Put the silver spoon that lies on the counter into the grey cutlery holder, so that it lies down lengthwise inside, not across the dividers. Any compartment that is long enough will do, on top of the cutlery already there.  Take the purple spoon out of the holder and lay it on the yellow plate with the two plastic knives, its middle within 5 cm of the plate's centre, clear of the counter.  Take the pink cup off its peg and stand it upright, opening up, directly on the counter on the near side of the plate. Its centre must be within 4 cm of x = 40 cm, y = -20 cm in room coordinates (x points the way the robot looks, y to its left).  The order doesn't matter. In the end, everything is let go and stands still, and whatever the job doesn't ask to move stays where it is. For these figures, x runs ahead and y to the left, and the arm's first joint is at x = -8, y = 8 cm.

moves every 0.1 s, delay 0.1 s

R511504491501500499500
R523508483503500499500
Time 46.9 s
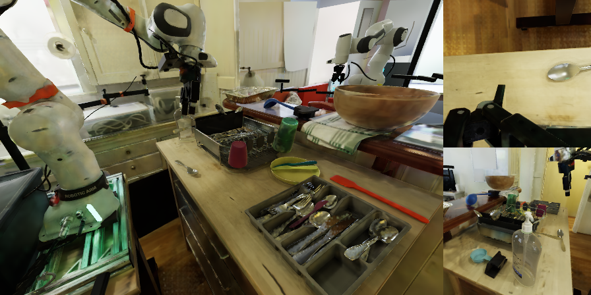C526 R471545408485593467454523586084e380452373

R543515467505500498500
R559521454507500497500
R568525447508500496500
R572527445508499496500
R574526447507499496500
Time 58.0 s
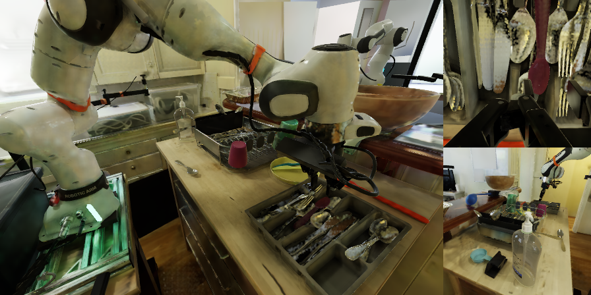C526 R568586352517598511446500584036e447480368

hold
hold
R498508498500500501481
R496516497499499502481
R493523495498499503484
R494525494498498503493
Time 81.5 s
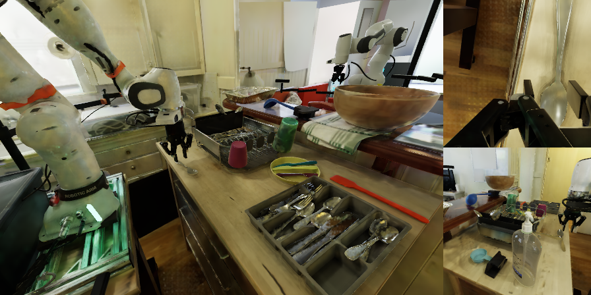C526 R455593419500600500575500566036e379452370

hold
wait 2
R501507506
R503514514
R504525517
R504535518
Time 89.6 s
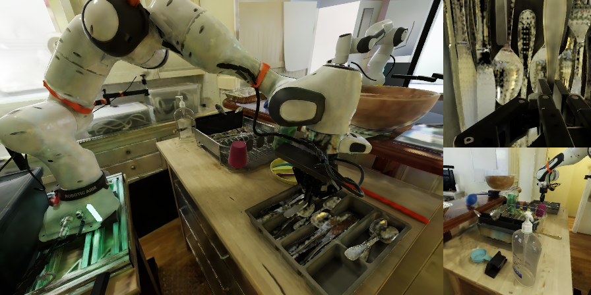C526 R561597352497600501450498587007e453487376

R510512489499500498512
R510511490499500498511
R509510490
R509509490
R508509490
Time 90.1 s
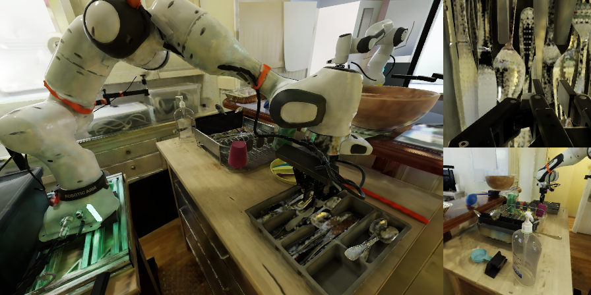C526 R561597352498600501450498587019e454488376

R508508490
R506507493
R503504496
hold
hold
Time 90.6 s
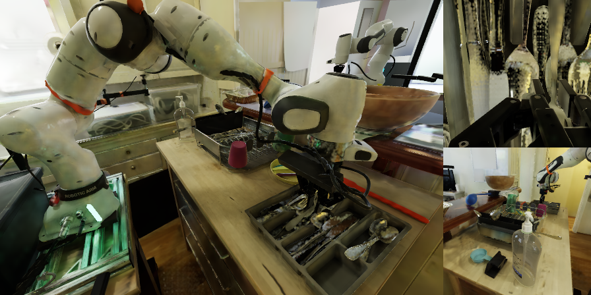C526 R563600349499600501451499587019e455490374

R499497501
R499498500
R498498500
R497499499
R497499499
R497499500
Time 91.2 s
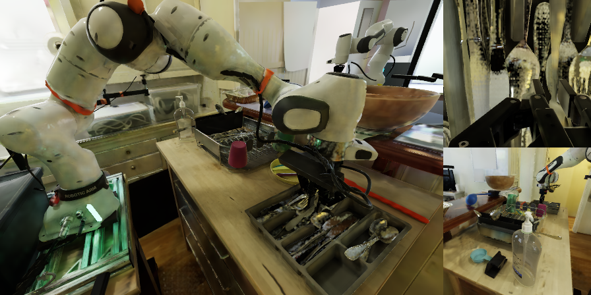C526 R564600349500600501450499587019e455490374

R497499500
R498499500
R498499501
R498499501
R498499501
R498499501
R498499501
R498499501
R498499500
R498499500
R498499500
R498499500
hold
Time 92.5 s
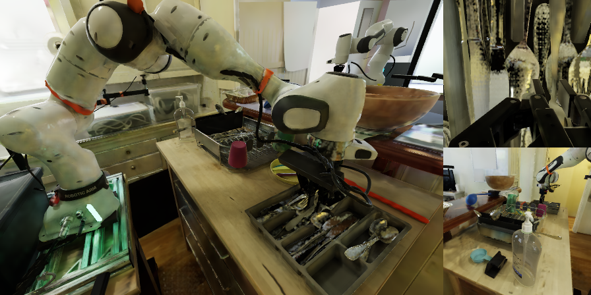C526 R564600349500600500450500587019e455490375

hold
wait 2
R500492500
R500483500
R496466502501498499540
R493453504503497498540
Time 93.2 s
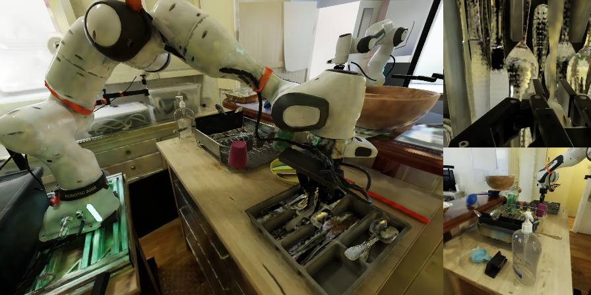C526 R564597349500600500450500587021e454488374

R477450512511491493540
R462452520519485489540
R449460529526480485540
R444464531529478481538
R442470533530477479530
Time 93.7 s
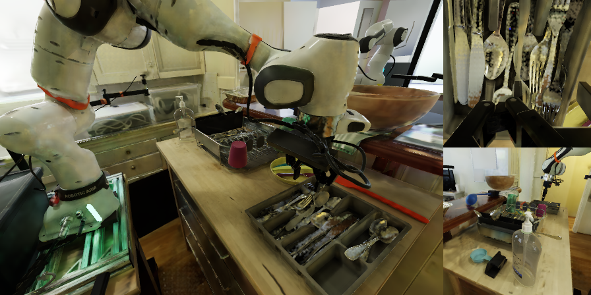C526 R554580357509597522436488576063e440473371

R442473534529477478521
R446479536528478477514
R448482537528478477506
R451487541529478477500
R454489542530478477500
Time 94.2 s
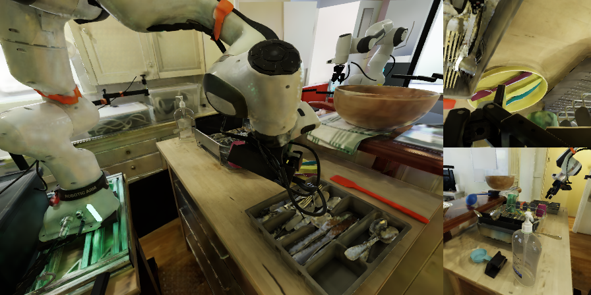C526 R535574370518580557416482552084e425462366

R458493544530479477500
R462495544530479477500
R470496539526483478500
R479497532523486480500
R490499522518490484500
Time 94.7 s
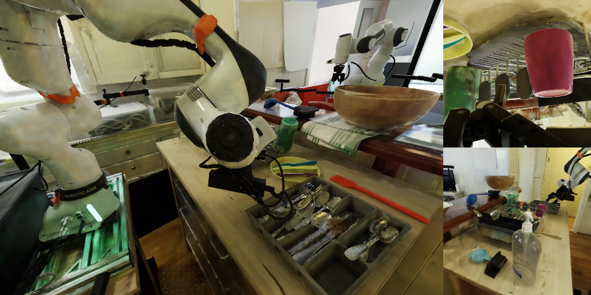C526 R515573388512551585403489521084e422461363

R497499514514493487500
R506498505509497490500
R511497500506500492500
R514496496504502494500
R515496495504502494500
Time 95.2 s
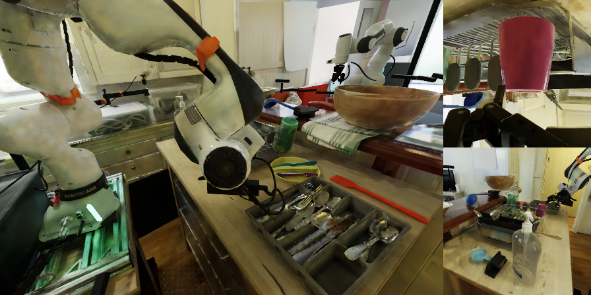C526 R509573394507539592401495510084e425462362

R515496495503502495500
R515496495503502495500
R513497495503502496500
R511499496502501497500
R507501498
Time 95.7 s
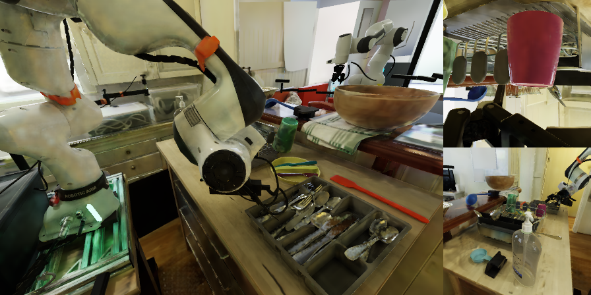C526 R512572393511537592401499512084e425463361

R504501499
hold
hold
hold
hold
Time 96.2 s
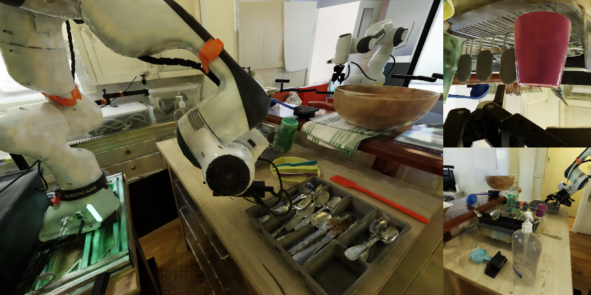C526 R513572393511536593401500512084e427464360

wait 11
R499501508502500500500
R500502516505500500500
R503504528510500499500
R506507538513500499500
R507513542515500498500
R508518542515500498500
R507524531513501497500
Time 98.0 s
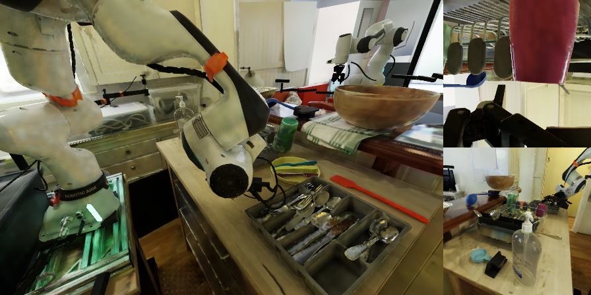C526 R514572405511523597401498511084e431467360

R507528520510501498500
R507530509507501498500
R508530504505501498500
R508526502504501498500
R508522502503501498500
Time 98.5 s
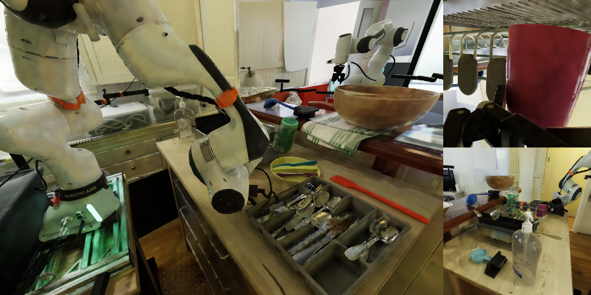C526 R513581410511516598401498512084e438472359

R508517502503500498500
R508513501503500497500
R508509501502500497500
R508507501
R507506501502501498460
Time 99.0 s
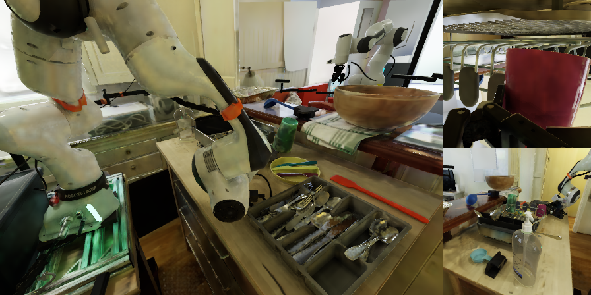C526 R513585410511514598401498511084e441475357

R506505501502501498460e505508492
R506506501502501499460
R505506501501501499460
R503506500500500499460
R502506500500500500460
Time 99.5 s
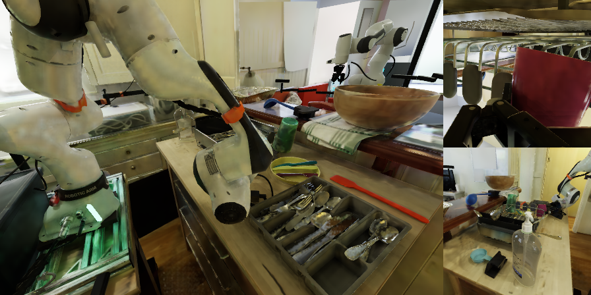C526 R514584410512512599401500512072e442477356

R501506500499500500460
R500506500
R500506499
R500506499
R500506499
R500499498
R500493497
R500480495
R501468493
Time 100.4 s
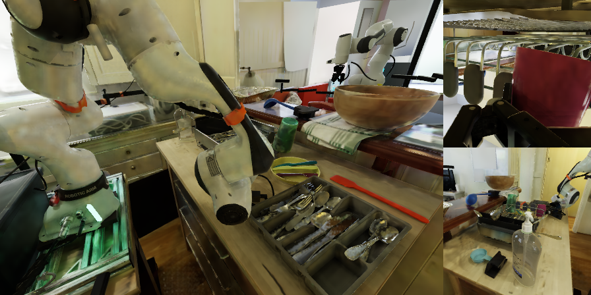C526 R515585410512511599401500512072e442477356

R500453493
R499440493
R496429495
R492424496
R488442498499499503490
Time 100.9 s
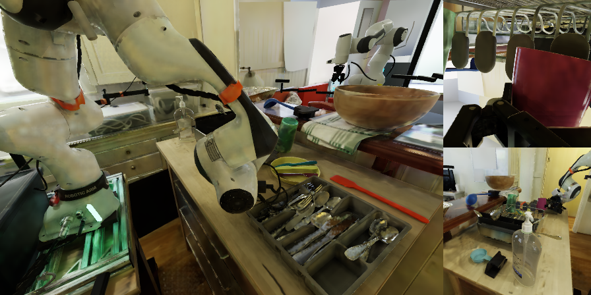C526 R519571408513511599401502513072e437472357

R485461499499499503490
R484479500499499503490
R484489500500499503490
R486492500500499503490
R487491500500499503490
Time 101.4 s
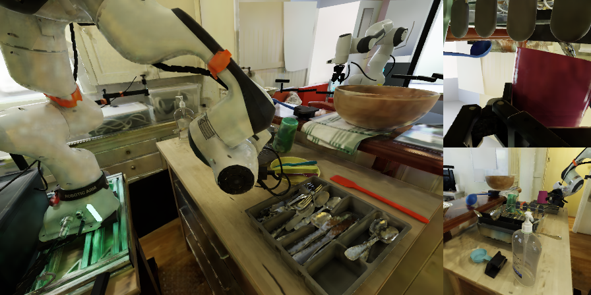C526 R518561408513512598401502513072e430466359

R490491500
R493491500
R496493500
R498497500
hold
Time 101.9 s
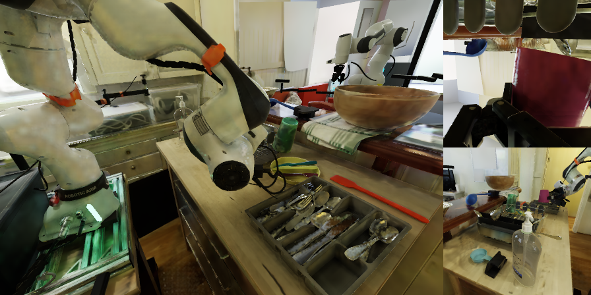C526 R516559408512512599401499512072e427464360

R501502499
R502503499
R502503499
R502503499
R502503499
R502503499
R502503500
R502502500
R502501500
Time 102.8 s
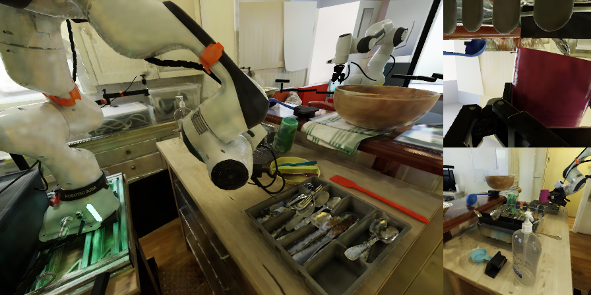C526 R515559408512512599401499512072e427464360

R503500500
R503500500
R502500500
hold
hold
hold
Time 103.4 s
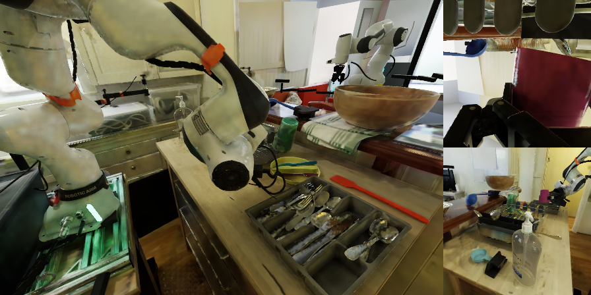C526 R516559407512512599401499512072e427464360

hold
R501499497501503507490
R502499493503507515490
R503498487507513530490
R504497482510519541490
R503497478513522548490
R502497476515523551490
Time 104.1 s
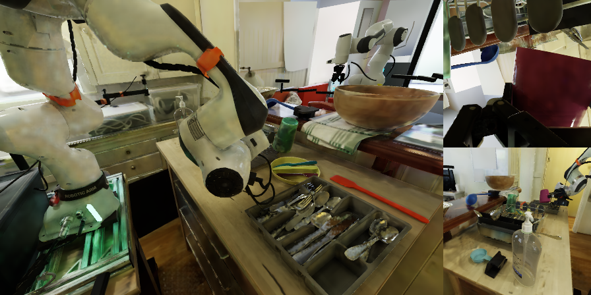C526 R517559404519510598406471521072e427464359

R501497476518523552490
R501497477520523552490
R501499477522523552490
R501500478523523552490
R500502478524523552490
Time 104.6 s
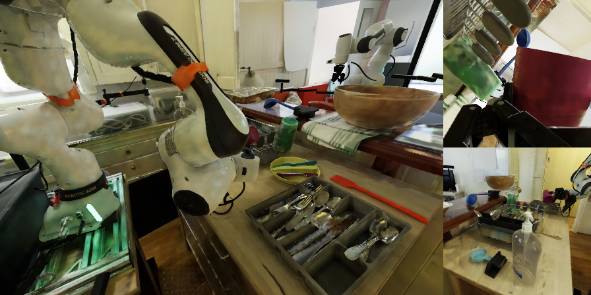C526 R519560395538503592449418524072e425463358

R499503478526522552490
R498506479529521550490
R497508480531520549490
R497513482534520547490
R497516483537519545490
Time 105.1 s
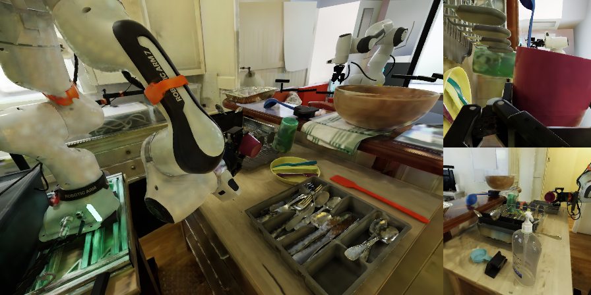C526 R521562387557500582508401494072e422462358

R497519484539519544490
R497522485540519543490
R498525486540518541490
R498528488539517539490
R498533491537515535490
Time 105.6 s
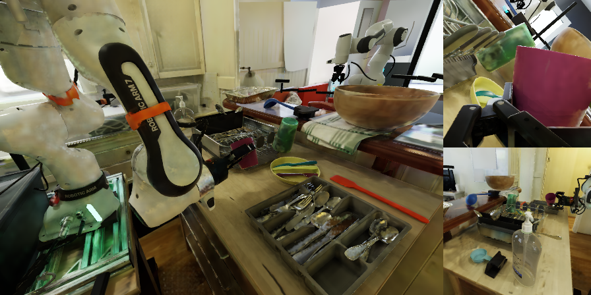C526 R522568381574497567546430446072e423463357

R498537492536514532490
R498543494532512526490
R498547496528510522490
R499547498520507515490e532527486
R501544500513505509490e533530486
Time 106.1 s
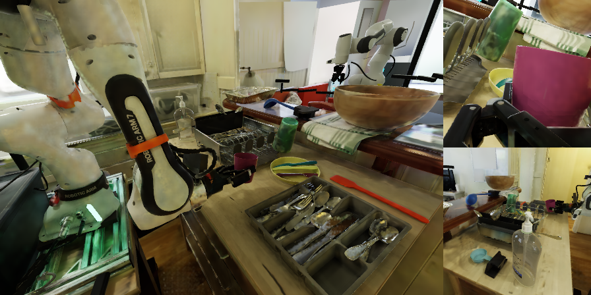C526 R521581379583499555553472420072e430468354

R504536500508503505490
R505530500505502504490
R504522500504502503490
R503516500502502502490
R501511501
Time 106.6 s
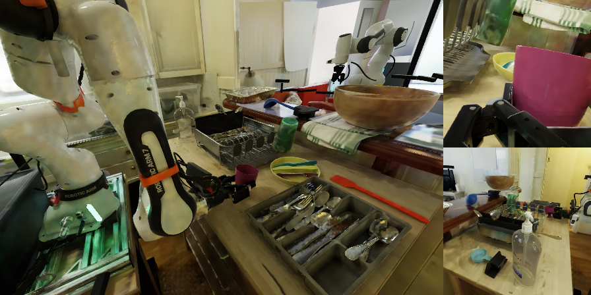C526 R522593379585499553552481417071e438476349

R500508501
R499506501
R499504501
R499503501
R499502501
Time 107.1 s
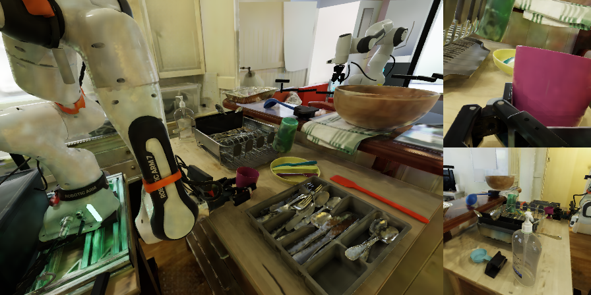C526 R523595379585499553552481417071e440478348

R499502501
R498502501
R497502501
R497502500
R497502500
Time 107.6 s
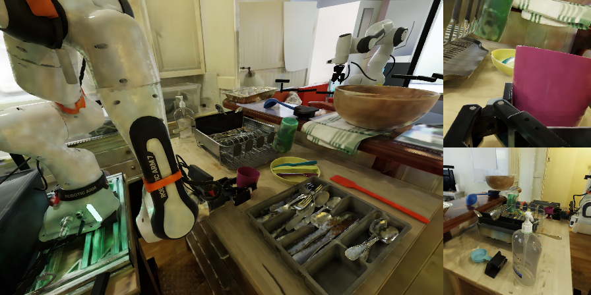C526 R523595379585499552551481416071e441478349

R497501500
R497501500
hold
hold
hold
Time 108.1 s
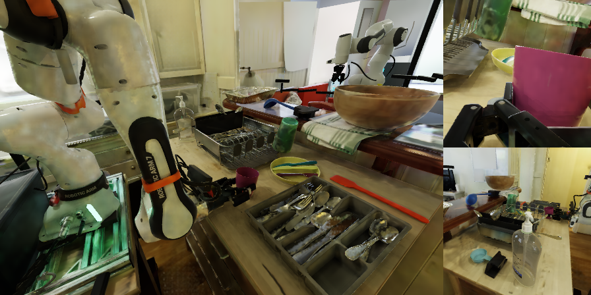C526 R522595379586499551550482416070e441478349

hold
R499500501500500500514
R499500501500500500514
R500500501500500500514
R501499500500500500508
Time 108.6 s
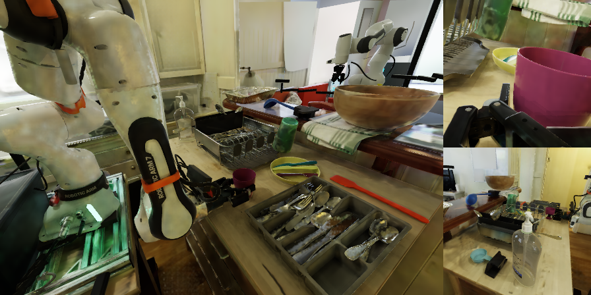C526 R522596379586499551551483415080e441478349

R503498499
R504498499
R504498499
R504498499
R503498499
R502498500
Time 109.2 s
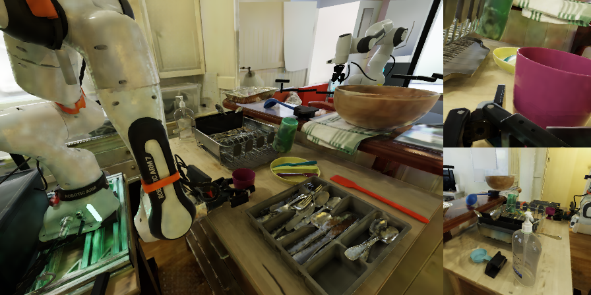C526 R522595379586499551551483415084e440478349

hold
R495496497
R489493493
R478483487499500501500
R467475481
R465457481496500507500
R467443483494501511500
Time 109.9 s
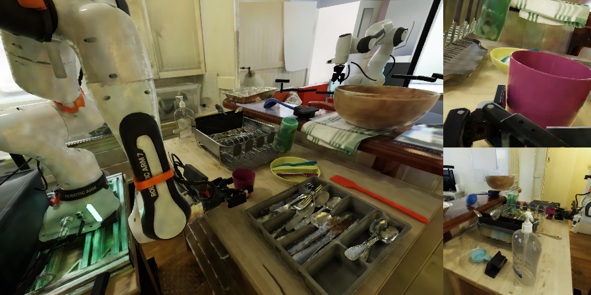C526 R519593376586501551550482415084e436474351

R472430489490502516500
R473421495488502518500
R476437500490501514500
R480453504493500507500
R482477505496500503500
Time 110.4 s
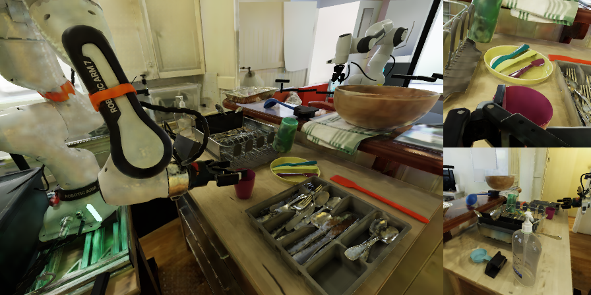C526 R514573370586520547550483415084e409455365

R485497504498499502500
R489507504499499503500
R493509503
R496506502
R498502502
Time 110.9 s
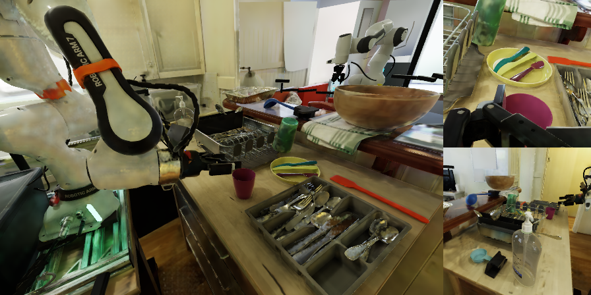C526 R510569371586523546550483415084e399452370

hold
hold
hold
R501499498
R501499498
